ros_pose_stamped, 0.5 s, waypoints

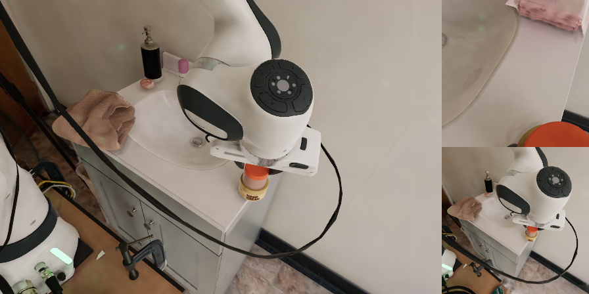R 367 -306 90, 45 16 -88, 35 -94 0, 56. Camera -25 -419 534, 63 34 -70, 54 -84 7
pose: {position: {x: 0.3672, y: -0.3061, z: 0.0901}, orientation: {x: -0.954, y: -0.171, z: -0.242, w: 0.042}}
gripper: {position: 0.0556}

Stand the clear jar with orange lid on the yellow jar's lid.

pose: {position: {x: 0.3709, y: -0.2962, z: 0.0939}, orientation: {x: -0.955, y: -0.171, z: -0.240, w: 0.045}}
gripper: {position: 0.0452}
